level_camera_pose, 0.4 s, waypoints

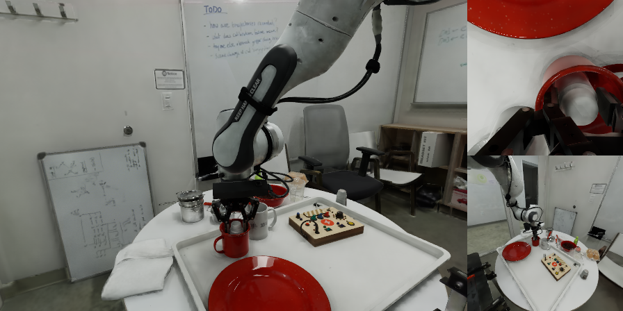R -5 369 581, 1 100 -1, -100 0 -7, 39. Camera 450, -1 25 97, 100 4 0
R499592395501600499400500493039

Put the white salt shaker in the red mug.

R497598397499600500400499493000
